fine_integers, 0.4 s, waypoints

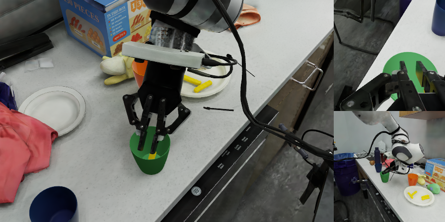R 548 132 75, -16 77 -62, 98 21 0, 20. Camera 338 438 612, 31 -57 -76, -88 -48 0
54804,13161,7542,-14709,-18199,-7170,2026

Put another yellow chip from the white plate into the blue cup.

54839,11859,13333,-14547,-18784,-6911,2044
